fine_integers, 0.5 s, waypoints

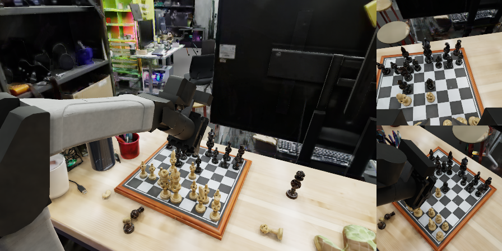R 419 -66 192, 77 -12 -63, -16 -99 -2, 32. Camera -73 -256 566, 81 33 -49, 39 -92 3
41884,-6627,19179,27793,-2366,13208,3242

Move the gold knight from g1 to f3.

34346,-11474,12593,28896,-3410,9845,3187
